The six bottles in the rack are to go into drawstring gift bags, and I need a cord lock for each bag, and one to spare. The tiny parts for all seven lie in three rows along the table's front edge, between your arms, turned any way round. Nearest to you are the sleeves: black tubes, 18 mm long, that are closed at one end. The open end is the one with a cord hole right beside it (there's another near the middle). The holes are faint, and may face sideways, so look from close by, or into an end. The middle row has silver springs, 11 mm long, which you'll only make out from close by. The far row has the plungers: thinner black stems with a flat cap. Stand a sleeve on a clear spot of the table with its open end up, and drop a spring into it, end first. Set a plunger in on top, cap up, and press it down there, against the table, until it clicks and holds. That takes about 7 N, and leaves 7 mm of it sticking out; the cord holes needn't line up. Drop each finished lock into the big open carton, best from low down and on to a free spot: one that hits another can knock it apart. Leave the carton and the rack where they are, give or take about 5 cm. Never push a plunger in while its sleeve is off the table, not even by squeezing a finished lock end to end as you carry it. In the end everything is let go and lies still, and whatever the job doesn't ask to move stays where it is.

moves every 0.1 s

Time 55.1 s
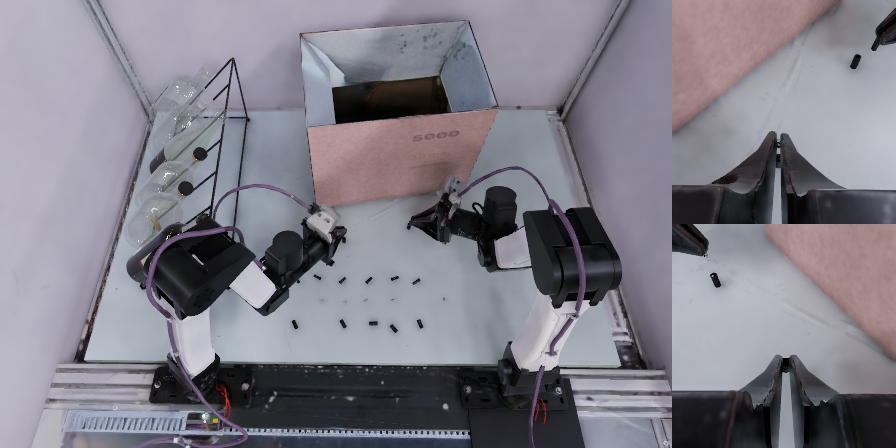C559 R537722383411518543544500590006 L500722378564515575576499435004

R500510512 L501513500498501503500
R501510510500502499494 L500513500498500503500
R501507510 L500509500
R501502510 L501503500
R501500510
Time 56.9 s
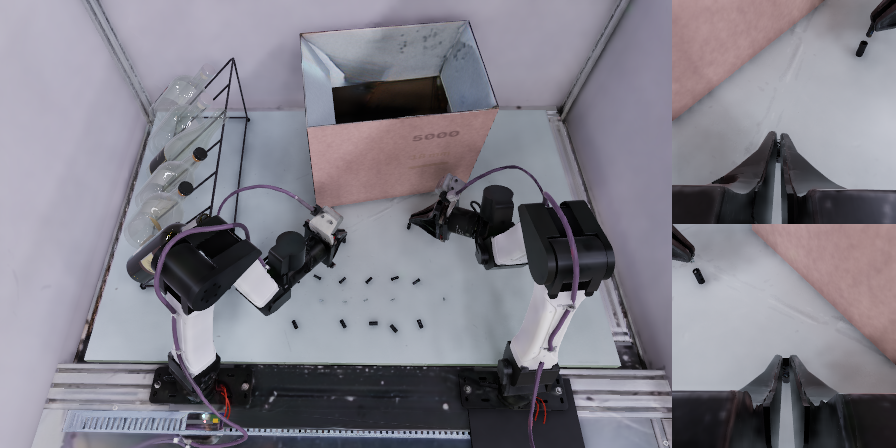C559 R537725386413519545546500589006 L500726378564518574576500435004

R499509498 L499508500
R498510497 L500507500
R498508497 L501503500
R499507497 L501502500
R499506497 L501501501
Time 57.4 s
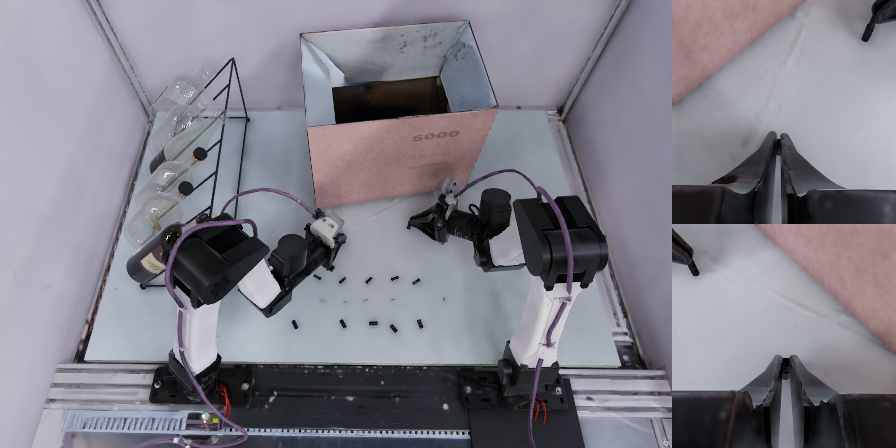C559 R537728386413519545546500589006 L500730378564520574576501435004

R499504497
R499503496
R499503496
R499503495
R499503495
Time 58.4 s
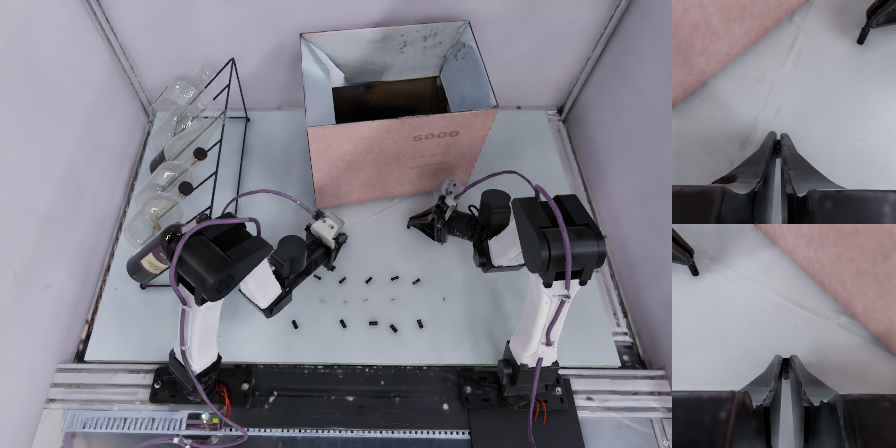C559 R537729386412518544545499589006 L500730378565519574575501434004

R499503496
R500503497
R500502497
R500502497
R500502497
R500502498
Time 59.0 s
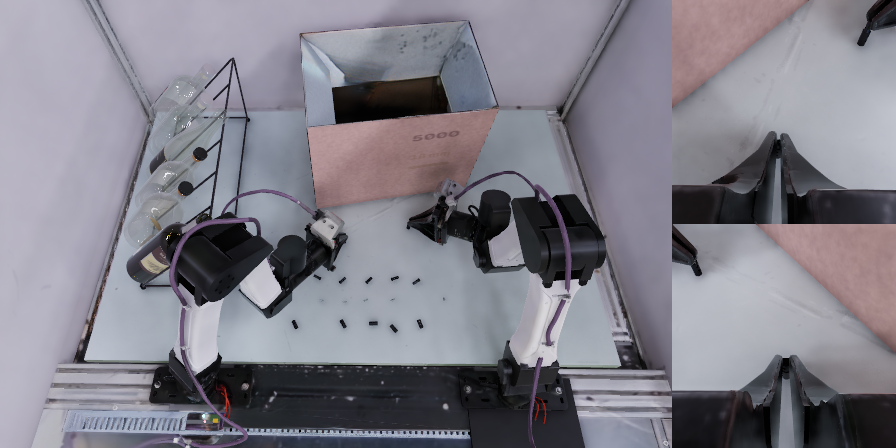C559 R537729386412518544545500590006 L500730378565519574575501434004

R501502498
R501502499
R500502499
R500502499
R500502499
R501502499
R500502499
R500502499
R500502499
R502514495493501499494 L500500500499499501505
R503526490488501498494 L500500500499500501505
R504537484482502497494 L499500500499499501505
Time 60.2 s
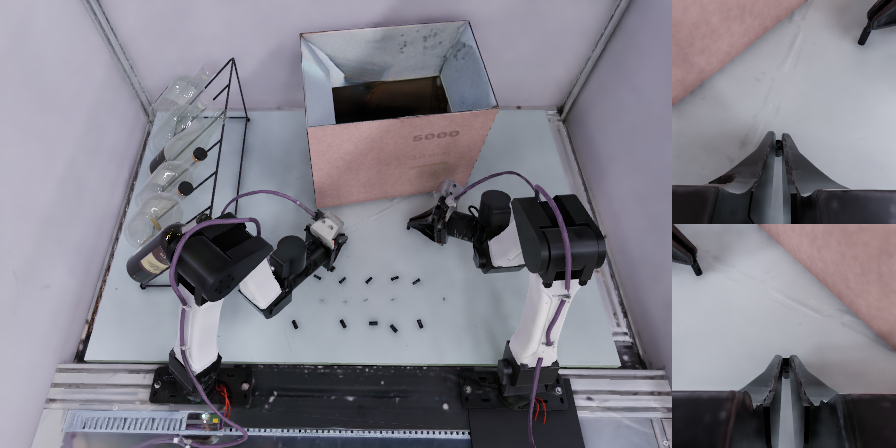C559 R537729386412518544545500590006 L500730378565519574575501434006

R505546479477503496494 L499501501
R506552474473504496494
R507556470471505495494
R507555471472505495494
R507554470472504495494
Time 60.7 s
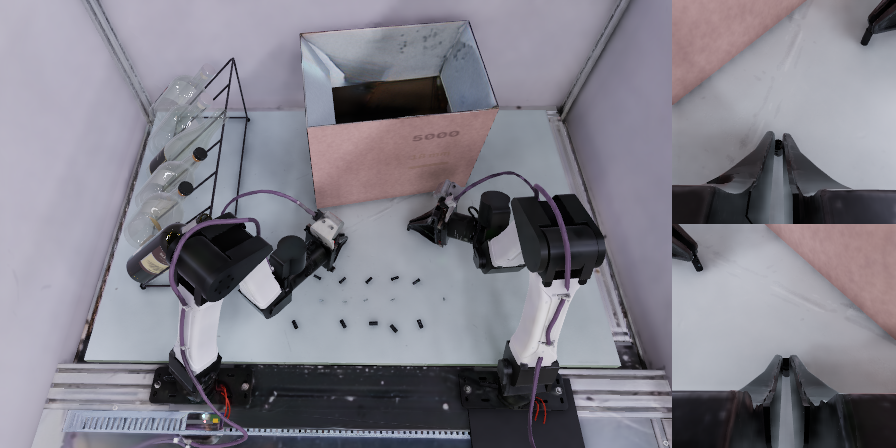C559 R537730385412519543545502589006 L500730378565519574575501434007

R505541479479503497494
R504531486485502498494
R502525489488501498494
R501518492492501499494
R501513496495501499494
R501509498497500499494
R501506499499500499494
R500504501500500500494
R499501502502499500494
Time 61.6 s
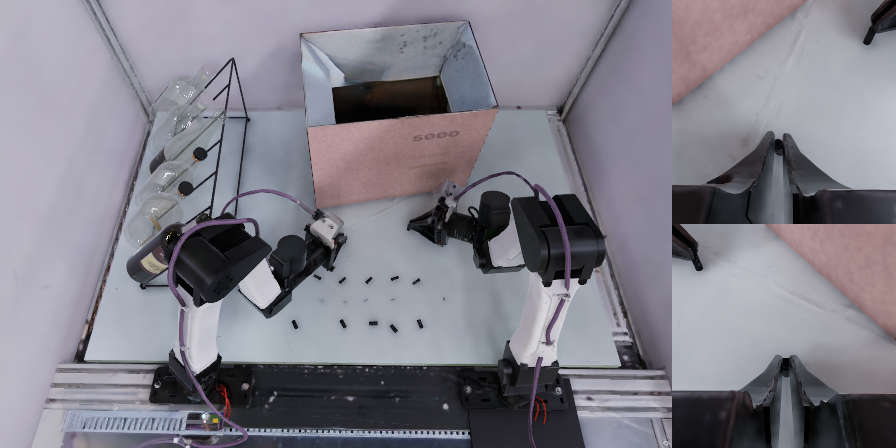C559 R537730385412519543545502590006 L500730378564520574576501434007

R499501502
R499501502502499500514
R500501502502500500514
R500501503502500500513
R500500504
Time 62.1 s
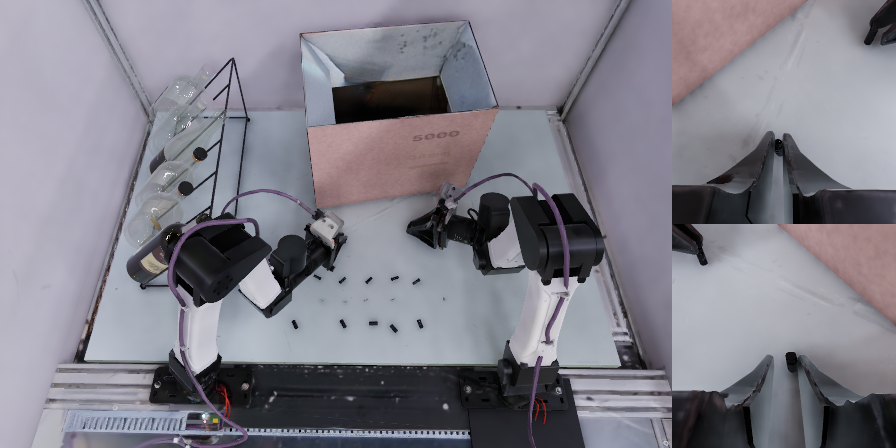C559 R537732384411520542544505590019 L500730378564520574576501435007

R500495507504501500500
R500492508505501500500
R501492508505501500500
R501492508505501500500
R500493507505501500500
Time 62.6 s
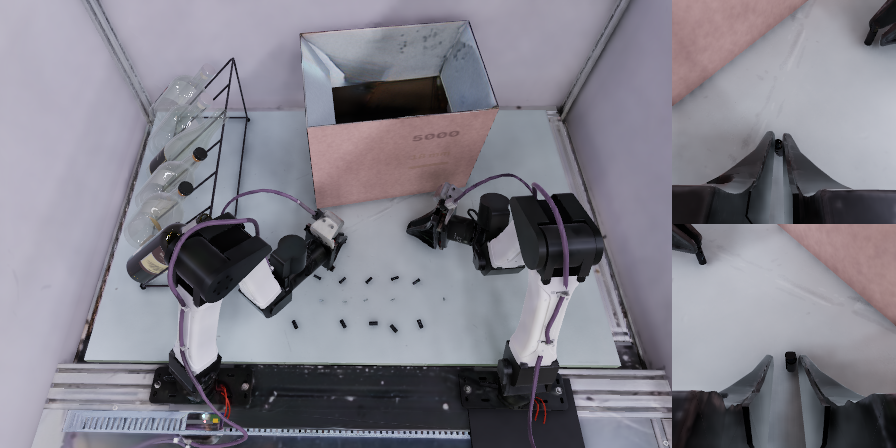C559 R537732384412519542544504590020 L500730378564520574576501435007

R499497506503500498500
R499502505501500495500
R500506504499500494500
R499506501498500494500
R498503499499499496500
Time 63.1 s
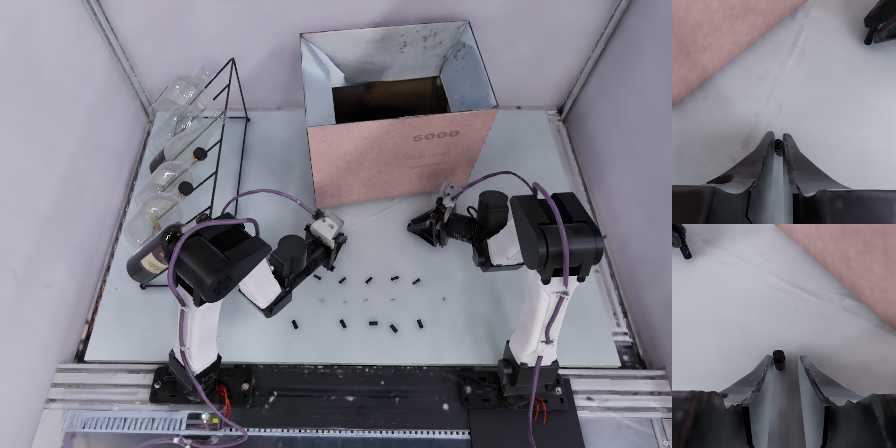C559 R538733386413523544546502589020 L500730378564520574576501435007

R497499499
R496496499
R496494500
R496494500
R496494500
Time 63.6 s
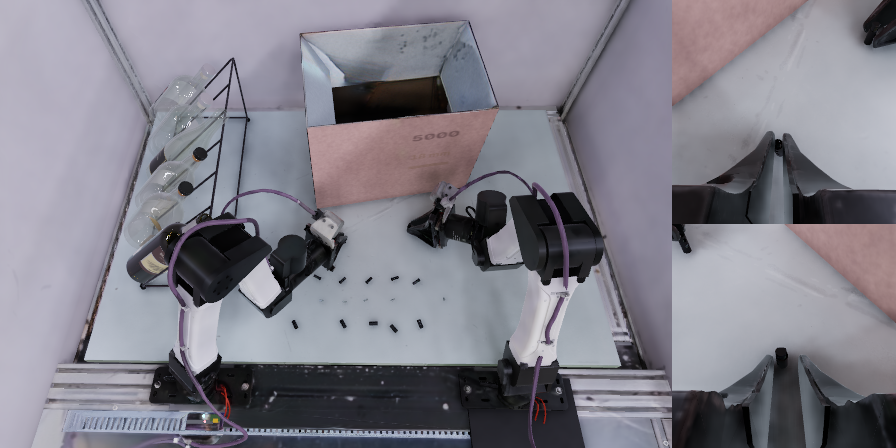C559 R538734386413524543545502589020 L500730378564520574576501435007

R498495500
R499497500
hold
hold
hold
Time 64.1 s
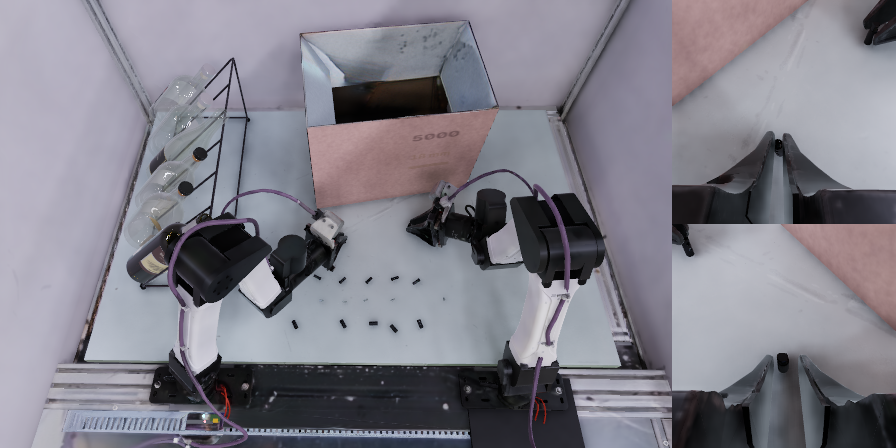C559 R537733386413524543544501590020 L500730378564520574576501435007

hold
R500500500500500500487 L501489501
R500499500500500500487 L502478503
R500499500500500500491 L501474501496505503500
L502470500494511506500
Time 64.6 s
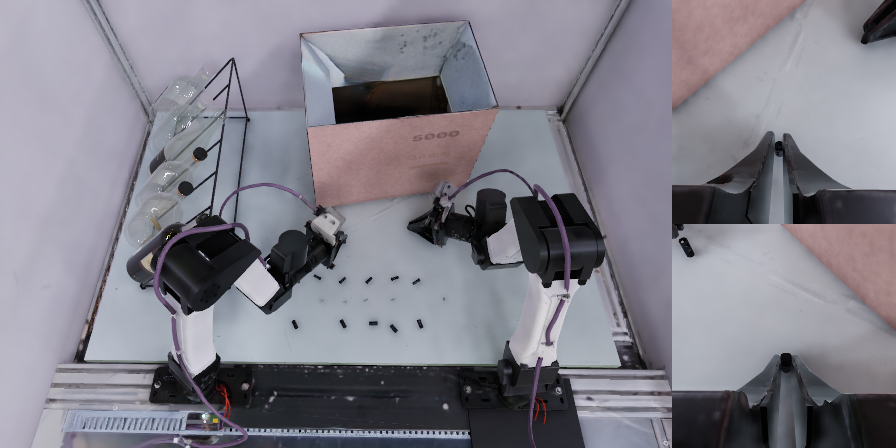C559 R537733386413524543544501590008 L500727378565524572574501433007

R503489499 L502476497491516509500
R506479497 L498488494488519513500
R504465498500501500500 L496501488487519515500
R503458500499502500500 L496508483487519516500
R500460500497503499500 L496507482489518514500
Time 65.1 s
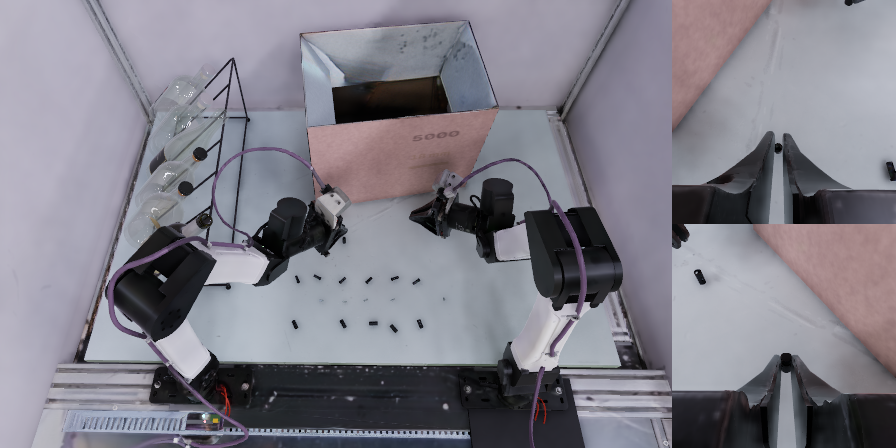C559 R537720386413522544544496590008 L500721377572541556561500421007

R500464502494505499500 L496502485491517513500
R497469501491506498500 L495497488493516511500
R495470500490507498500 L495494489494516511500
R496483500490506498500 L496493491497512507500
R498482501490507499500 L496493490497512507513
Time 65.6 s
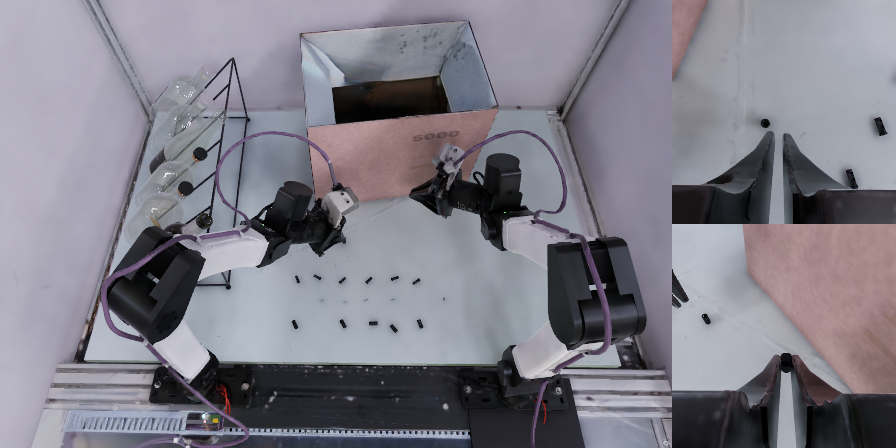C559 R535702388415523548548494587008 L499723373572558539548499412009

R498481502490507499500 L495493490497513508513
R496473503490508498500 L496491491498514508509
R497476503492506499500 L497489495499512506500
R497474503493506499500 L495494492498512507500
R498477503491507499500 L494497490497513508500
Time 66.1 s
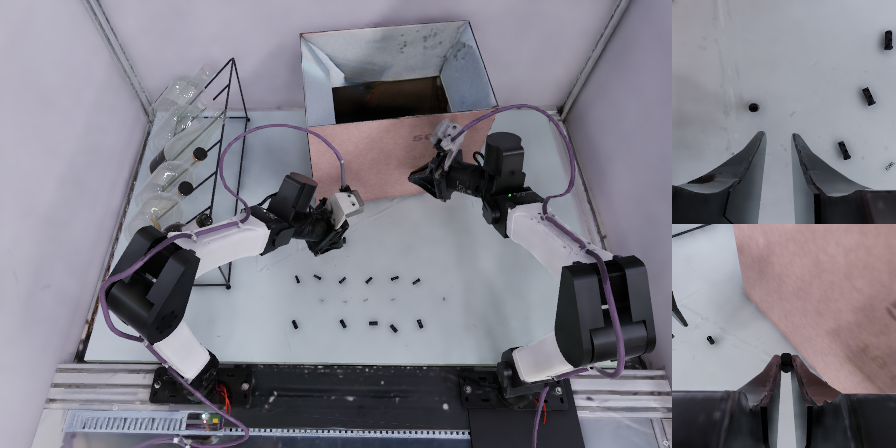C559 R533689390419526552553495585008 L498722370569567527537500407019

R496474504491508498500 L495497490497514509500
R496478503493506499500 L496499492498511507500
R497475504493507499500 L495503490497512508500
R498475505492507499500 L495506488496513509500
R496470508492508499500 L496505488496515511500
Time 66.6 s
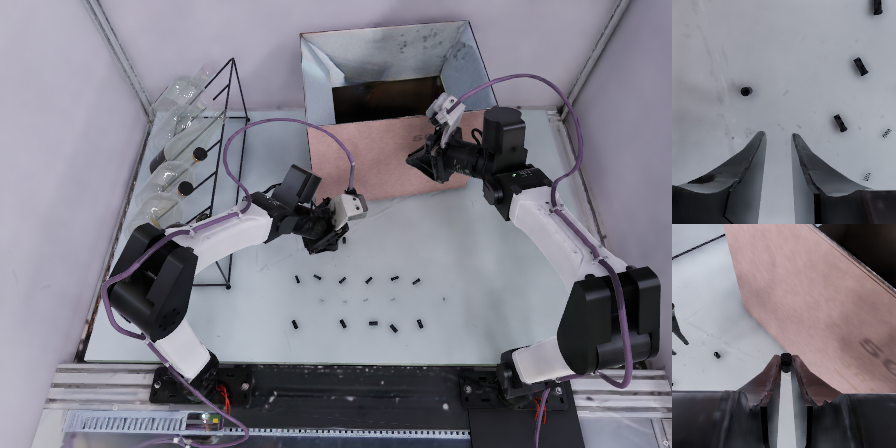C559 R531675391422529555557496582008 L495721367563575518526501403019

R497478507493506499500 L499503490497512508500
R497482510492506499500 L497504488497512509500
R496486513490507498500 L496505486497513510500
R493480518490507498500 L496505486498515512500
R494489516491506498500 L497505490499512509500
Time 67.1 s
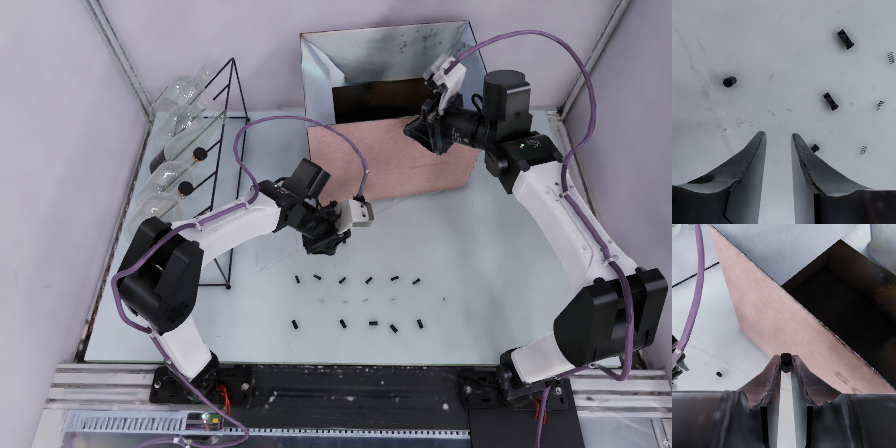C559 R528659394425529559560495580008 L494721365557582508515500401019

R495497522491507498500 L495506490499512510500
R494504530490507498500 L494507489499512512500
R491500540490507498500 L494506490500514513500
R492504533491506499500 L496505492500511510500
R493511534492506499500 L494506491500511511500
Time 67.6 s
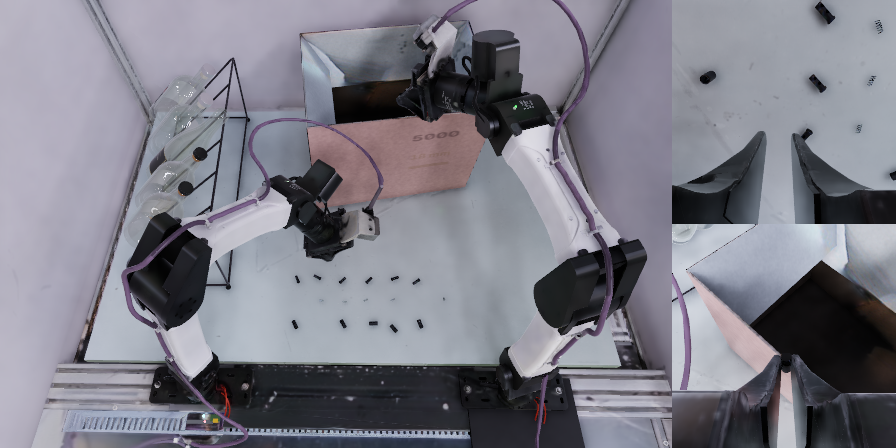C559 R525650405428532562565496576008 L493723361546589500500500400019

R492518536492506499500 L493507491500511512500
R489516547493506499500 L494507490501513513500
R491519540493505499500 L495506492500511510500
R492527538493505499500 L494507492501511511500
R492532537493505499500 L493507494501511511500
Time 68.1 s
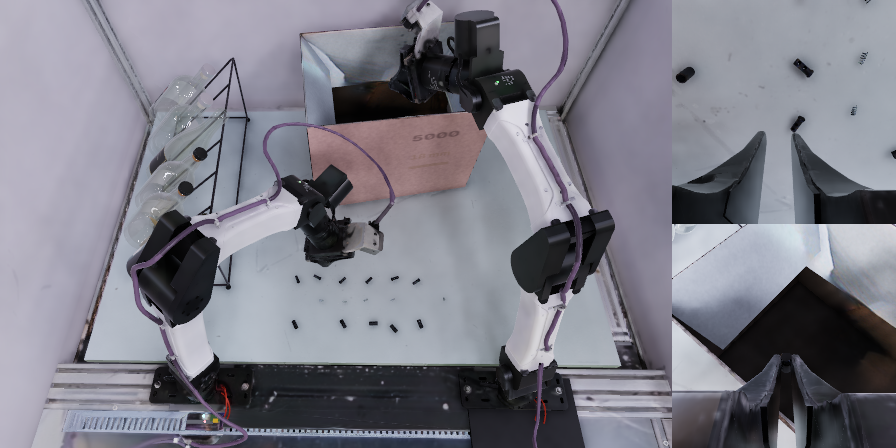C559 R522652417432535564568497574008 L491724358534594497489500401019

R489530544495505500500 L494508492502513513500
R490527537496505500500 L495506493501511510500
R490534536494505500500 L494506494501511511500
R491536535494505500500 L493507495502511512500
R488534541496505500500 L493508494503513513500
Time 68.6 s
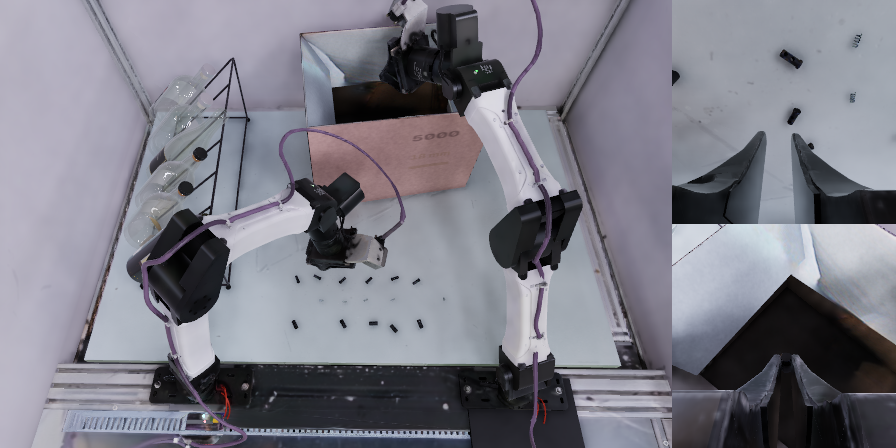C559 R519658429434536566570498572008 L490726356523597496478501402019

R491533534496504500500 L495507494502511511500
R490541532495504500500 L494507494502511511500
R489545530495504500500 L493508496503511512500
R487544534496504500500 L493509496504513513500
R489536528497503500500 L495508496503511511500
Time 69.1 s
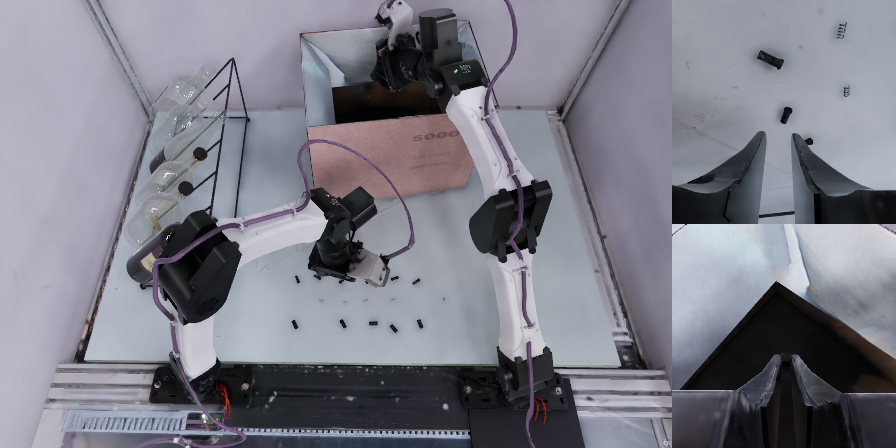C559 R515668441436537567572498570008 L489728354509600498464502407019

R489542522496503499500 L495508497503511510500
R491547513493503498500 L494508499503510510500
R490544511494503498500 L494508499503510510500
R489545512494502498500 L494509497503509510500
R491543512494502498500 L494507498502507508500
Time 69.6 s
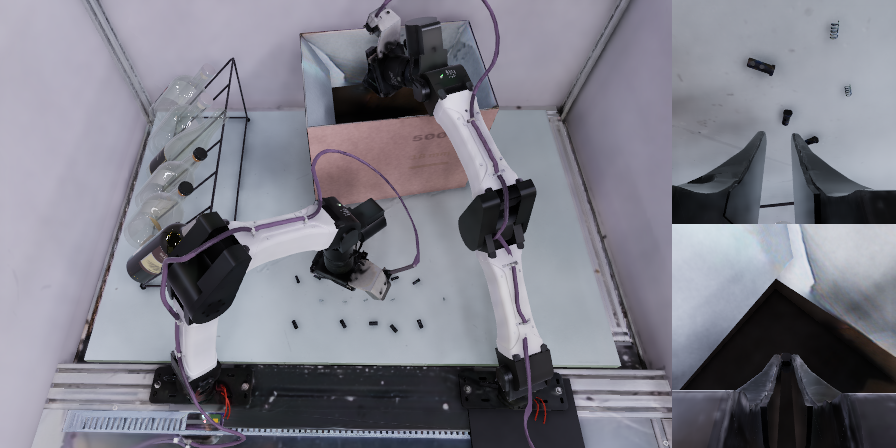C559 R511676443437541566572498570008 L489730353501600503454503411019

R494543512494503498500 L494507498501506507500
R495537509495503498500 L493508498501505507500
R496529507496502499500 L493509497500505507500
R495528506496502499500 L494509496500505507500
R495528506496502499500 L493509496500505506500
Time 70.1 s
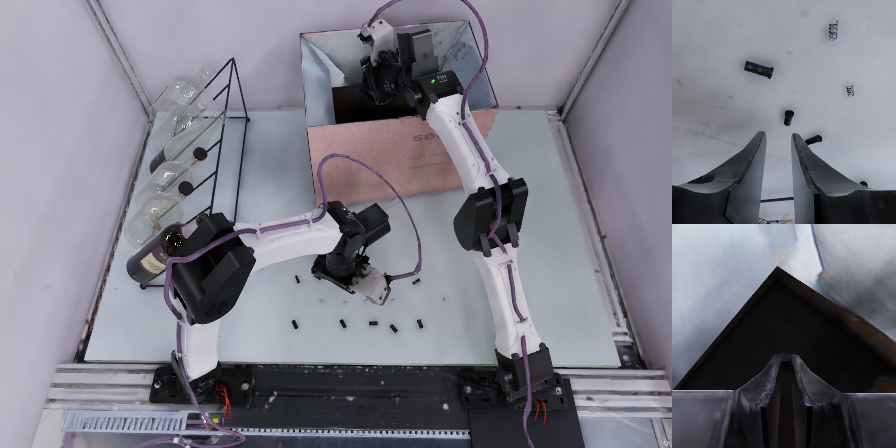C559 R510682444438544565572499569008 L489731353497600506451503413019

R496528507496502499500 L493508496499504505500
R496531507496502499500 L493508496499504505500
R496533507496502499500 L493509495499504506500
R497534507495502499500 L492510495499504506500
R497529506496502499500 L492510495499503506500
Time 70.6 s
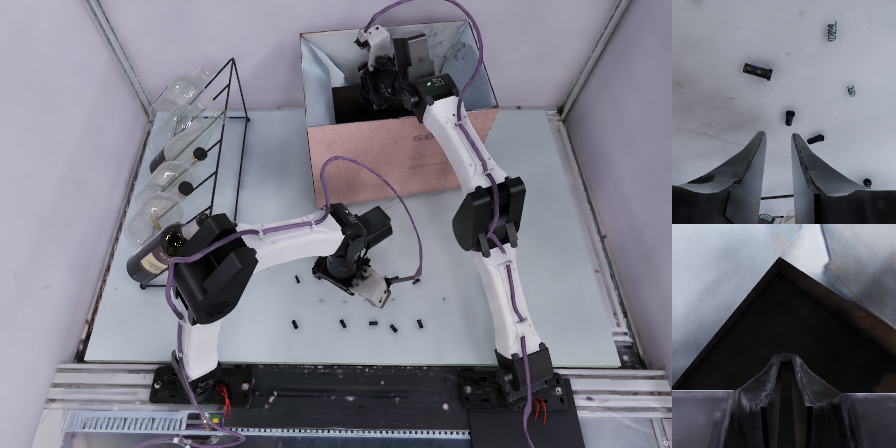C559 R509685444439546564572499569008 L489731354495600507449504414019

R497521507 L492509495499503505500
R498521507 L492509495499502505500
R498521507 L492509495498502505500
R498520507 L493509495498502504500
R498520507 L493508495498502504500
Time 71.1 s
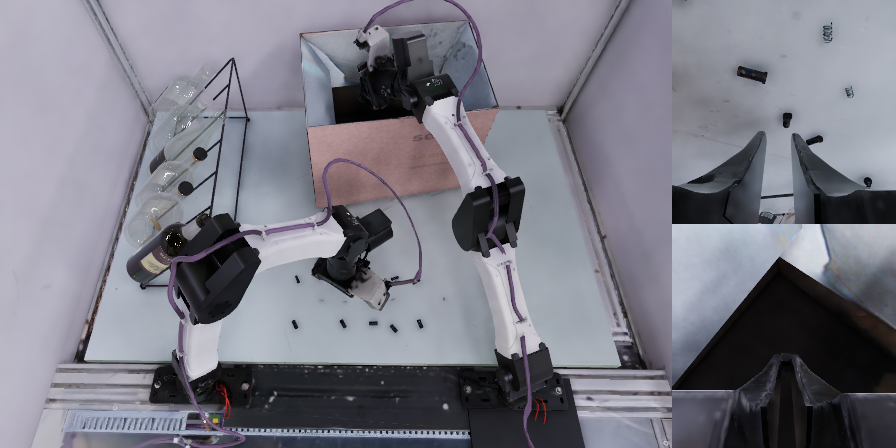C559 R509686444439547565573499569008 L488732353493599507448502415019

R498520506 L495505496499501503500
R498516505 L498502498
R499509502
hold
R500497500
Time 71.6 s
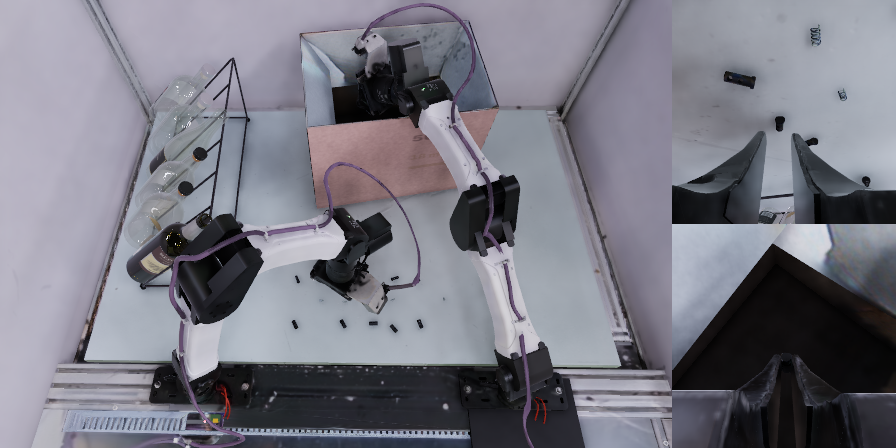C559 R508692445441548564574501568008 L487733352491599507447501415019

R500495499
R500494499
R500494499
R500495499
R500495499
R500495499
R500495499
R500495499
R500495499
R500495499
R501495499
R501495499
R501495499
R501496500
R501496500501500500512 L499503500
R501496499501500500512 L500507500
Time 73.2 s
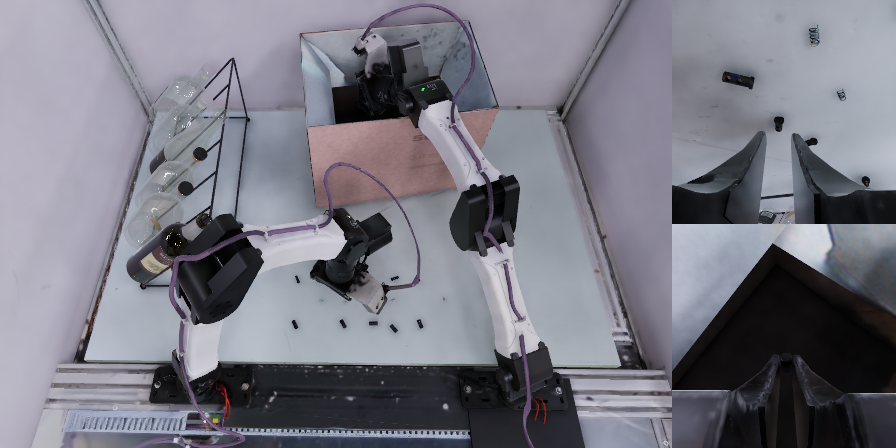C559 R508692445440548564574501568014 L487734352490599506447500415019

R501496500501500500510 L500509501500501500500
R501496500 L502509502
R500496500 L504509503
R500497500 L505509504
R500497500 L506508505501501497500
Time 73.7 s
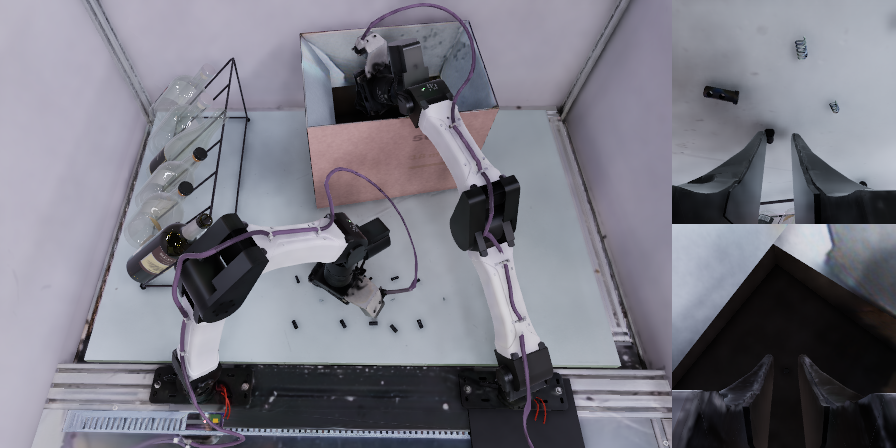C559 R508692445440548564574501568019 L486737351489599505447498415019

R500497500 L506505505501501497500
L506503504
L506502503
L506501503
R500502501 L505501504
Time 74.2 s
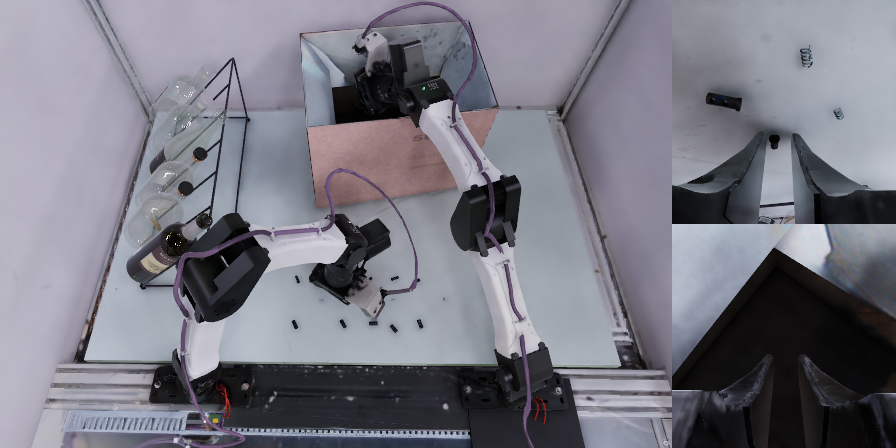C559 R508691445440548565574501568019 L486738352489599506446499416019

L505501503
L504500502
L503500501
hold
hold
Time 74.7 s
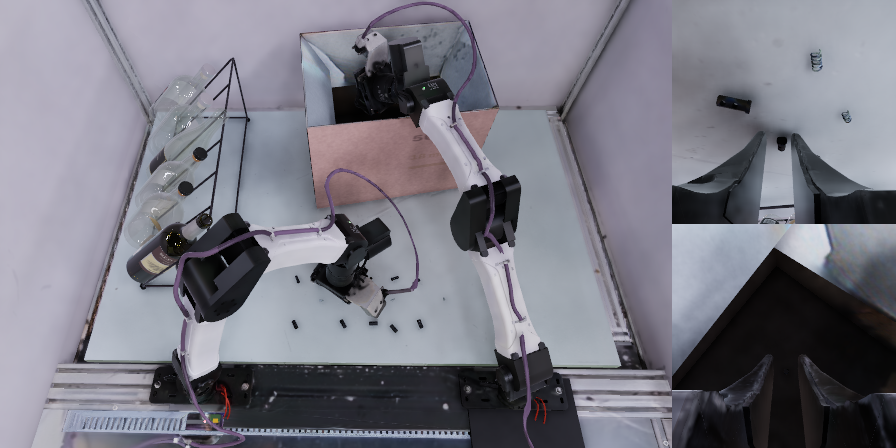C559 R508691445440548565574501568019 L487738352491599507445501416019

hold
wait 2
L500500500500499500486
L500500500500499500486
L500500499500500500491
hold
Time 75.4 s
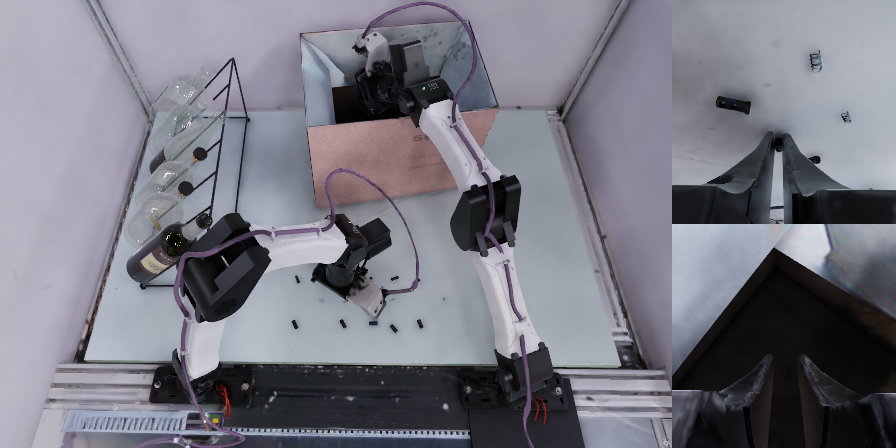C559 R508691445440548565574501568019 L487738352491599507445501416006

hold
hold
R500502500 L500500500500499500505
R500503500
R503493499500500501500 L499492499499496499500
R505483499501500502500 L498484499499493498500
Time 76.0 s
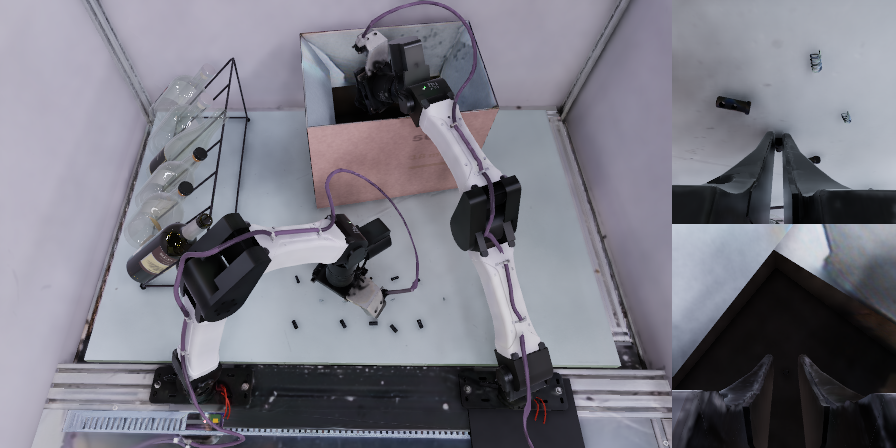C559 R508689445440547565574500568019 L487738352491599506446500416006

R509469495503500503500 L494480496498488496500
R512459491503499504500 L491476494497483494500
R514460487501499504500 L489473494498481493500
R512455477500498503500 L486471494499480492500
R514449471500498503500 L484473490499480492500
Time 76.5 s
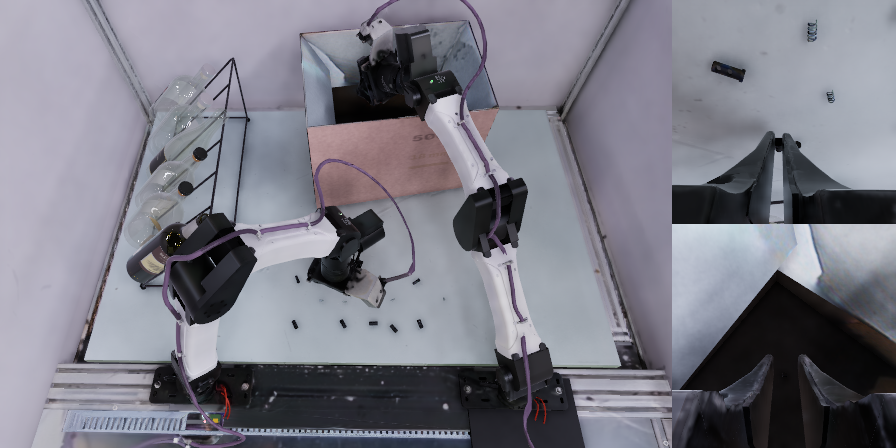C559 R510679443439543566573499568019 L485733351496600503460501408006

R513445465500497502500 L481476487498479493500
R511457470499497502500 L483483488498484496500
R509469467496497500500 L483484488498484496500
R508480464494496498500 L482485488498483495500
R509481458492496496500 L479483486498481494500
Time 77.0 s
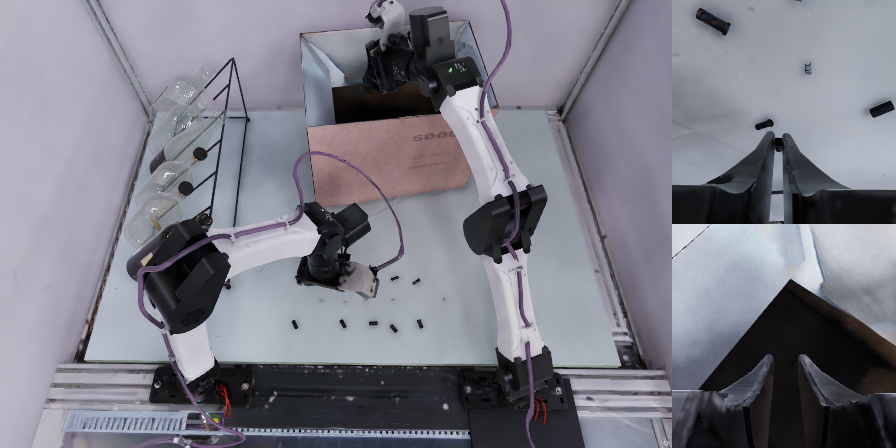C559 R512664434438542566572499569019 L480728347501600500477501403006

R509482464494496497500 L484483490499484494500
R507479459494495497500 L485483490499484494500
R505480453494494496500 L485485488499483494500
R504480446493493495500 L481485486498481494500
R502483455495493496500 L484486489499485495500
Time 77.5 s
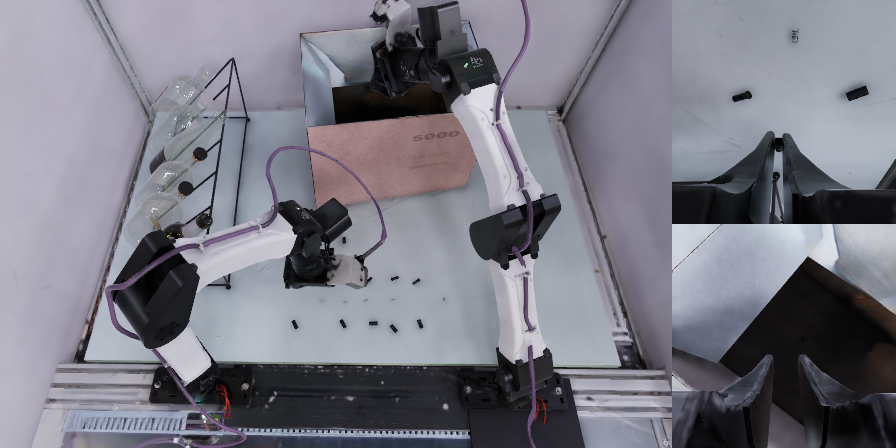C559 R515657422437548562570500571019 L475724344508600501494501400006

R501489452493492494500 L485485489499484494500
R502498450491491492500 L485486488499483494500
R502505444489490490500 L481485486499481494500
R501512455489492491500 L486487489500485495500
R502517454488492490500 L486486489500484495500
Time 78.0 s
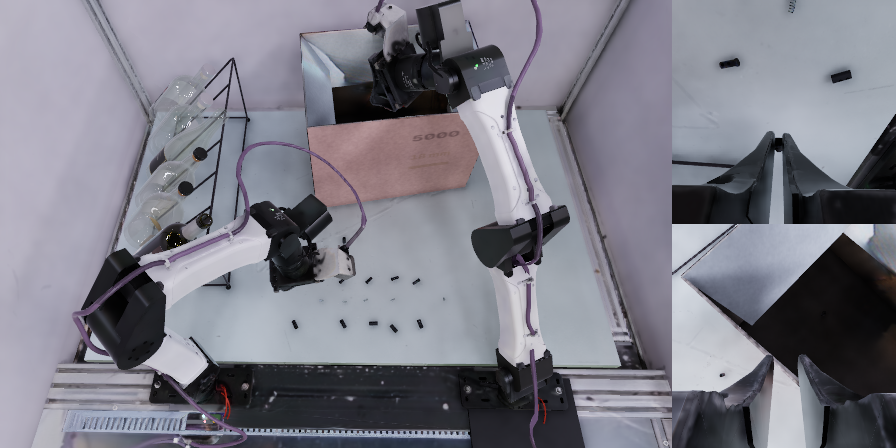C559 R514654408437555554564499577019 L470719341514599503511502401006

R503521453488491488500 L484487487500483494500
R503528451487490486500 L481487486499481494500
R502533450487490485500 L480484485500480493500
R503536451488490484500 L482484485501479493500
R505536454489490484500 L482486485501479493500
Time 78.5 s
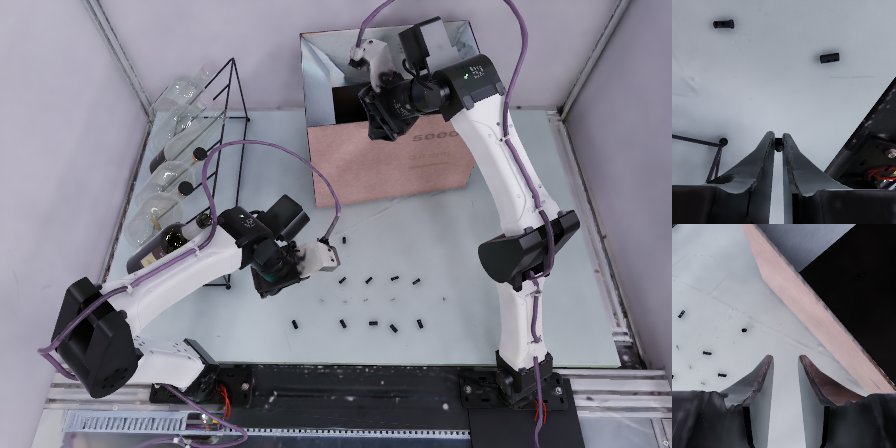C559 R513662393440570539555500584019 L465714337520598508530502405006

R506535457490490484500 L481486484501479493500
R506536458490490484500 L481486485501479493500
R507538459490491484500 L482487485501479494500
R506539458490491483500 L482488485501479494500
R507538457491491483500 L481488485501479495500
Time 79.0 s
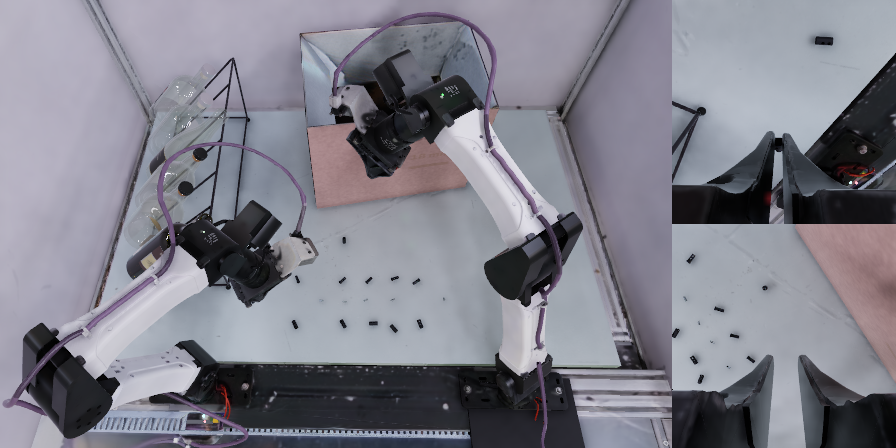C559 R512675379450583525544500590019 L459708332526595517550502413006

R507536459492491483500 L480489486501479495500
R508537458492491483500 L479489488502479495500
R509537459493490483500 L478489489502478496500
R510537460493491483500 L478490490503478497500
R509537461494491483500 L477489492503478498500
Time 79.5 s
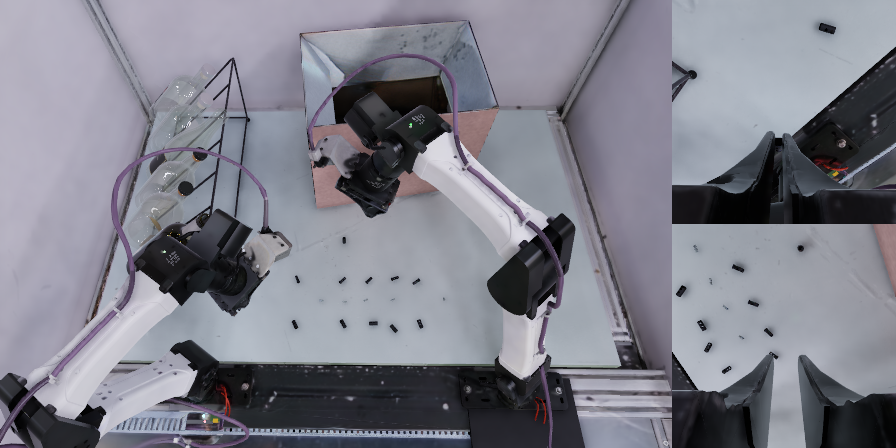C559 R511688365464592513533500595019 L453703327529592526568500426006

R508536462495491483500 L475489495503478498500
R508535463495491483500 L475489497503478498500
R509535463495491482500 L475487501504478498500
R509535463496491482500 L475485503505479498500
R511536464496491482500 L476482506506479498500
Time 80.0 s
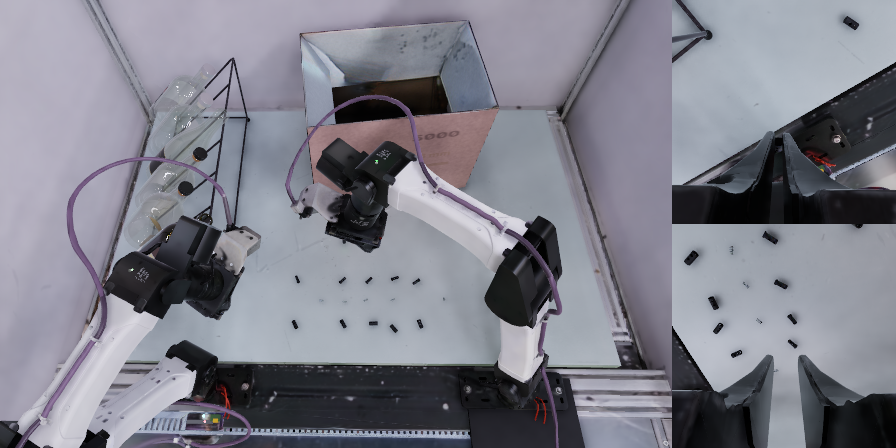C559 R510699354478597506521499598019 L445701326525590534582499443006

R511537463496492481500 L476479508507480498500
R512537463496492481500 L477478509508480498500
R512538464496493480500 L476478509508481499500
R513542463496493479500 L478478509509482499500
R514545463496494477500 L479478508508483499500
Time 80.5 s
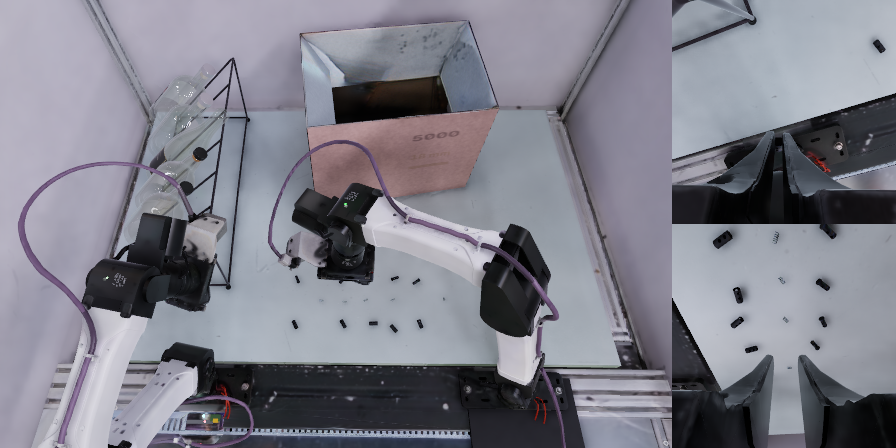C559 R508711339495600503505498600019 L436695328516588545595499468006

R516544466496495478500 L482480507508486499500
R515541470497496479500 L487481505508487500500
R515537474498497482500 L492482504508490500500
R514535480499499484500 L495484503508492500500
R515534484499500486500 L494485503507492500500
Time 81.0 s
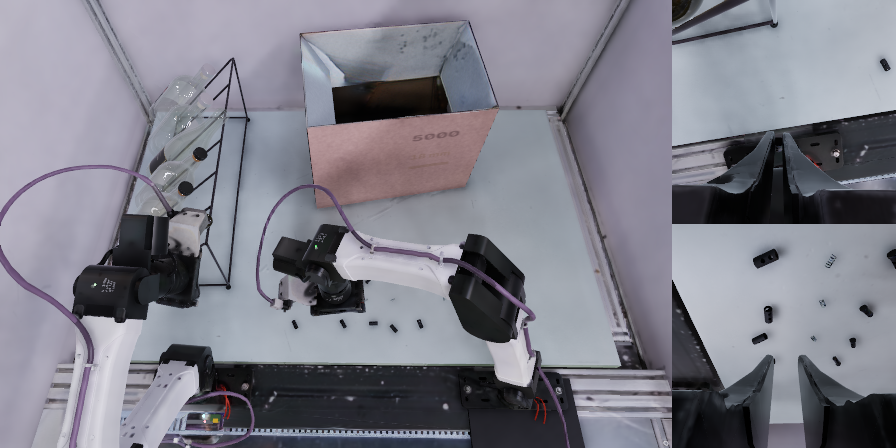C559 R506721330507600503496498600019 L432692328511586549598499480006

R516527489499501488500 L495487503507493501500
R519525492498502489500 L495488504506494501500
R521522493498502489500 L496489504506496501500
R522522492497502489500 L496489504505496501500
R523522492497502488500 L497489504505497501500
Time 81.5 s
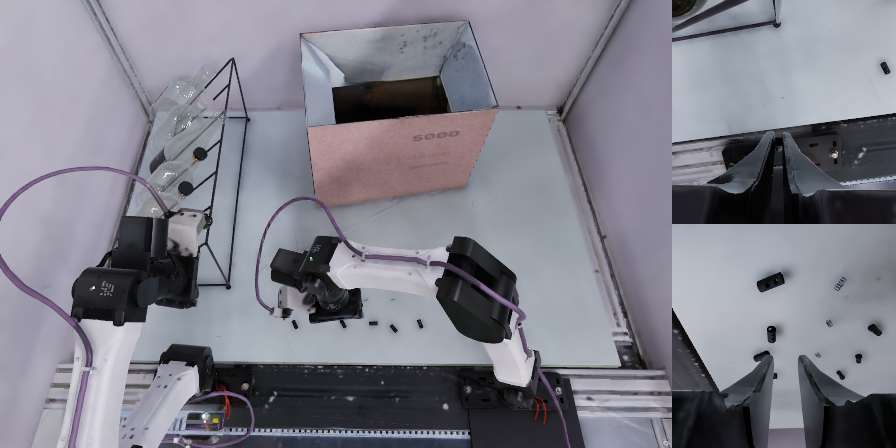C559 R506728329510599504495496600019 L432691328509586551599499483006

R523521491497502488500 L497489505506497501500
R524520491497502488500 L497491504505498500500
R525519490496502488500 L498495503504498500500
R525518490496502488500 L499497503
R524515491496502488500 L499498503
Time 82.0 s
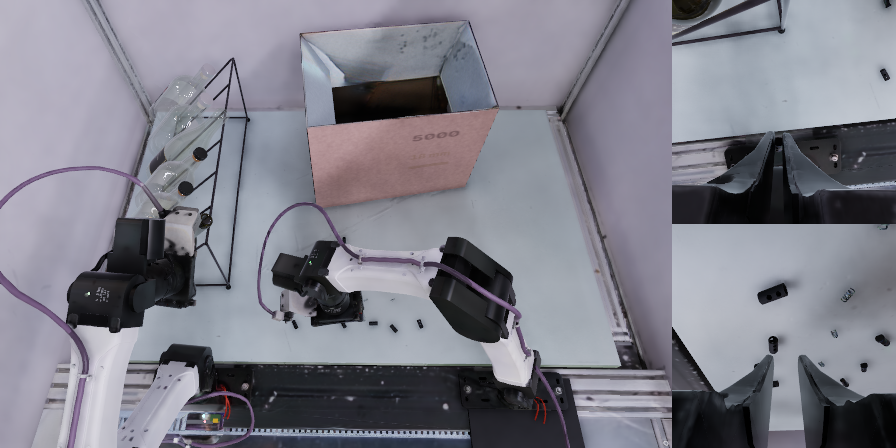C559 R506731329511599504495497600019 L431689328508584554599500485006

R523513491497502488500 L500498503
R523512491497502488500 L500498503
R523510491497502489500 L500499503
R523510491497502489500 L500499503
R523510492497502489500
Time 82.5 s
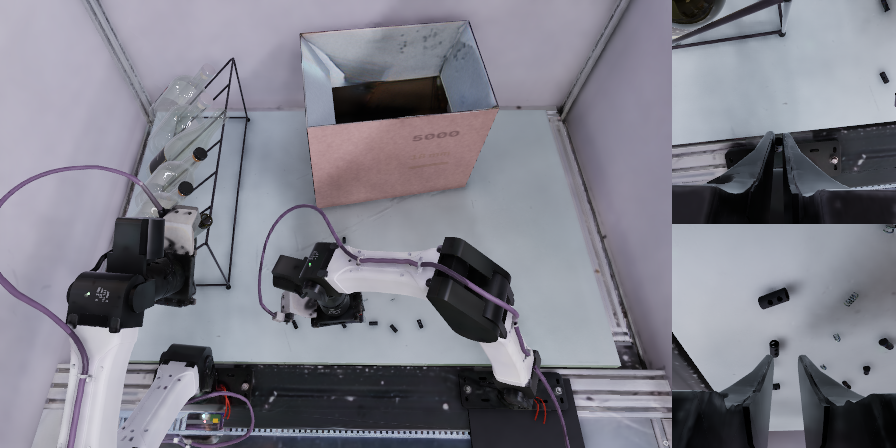C559 R507733329513599503496497600019 L431689329508583555599500485006

R521508492497501490500
R516505494497501492500
R510500496498500495500
R505498498
R502498499
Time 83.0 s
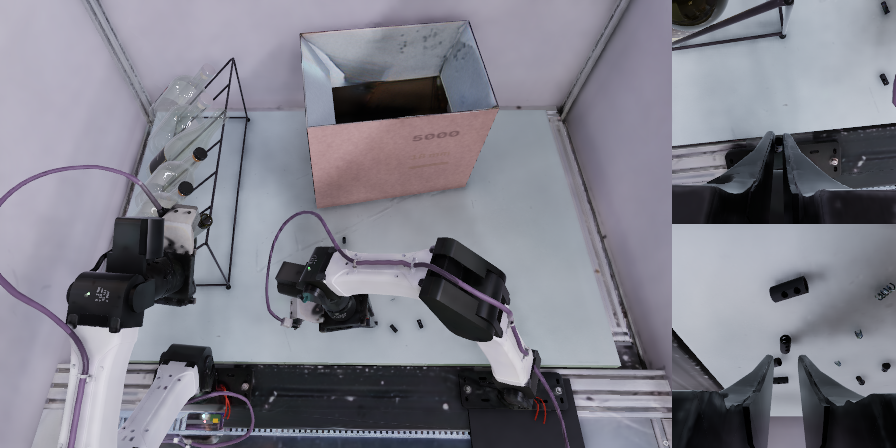C559 R512734327521598500497500600019 L431689329508583555599500486006

hold
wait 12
R499503501
R499506501
R499509501
R499510501
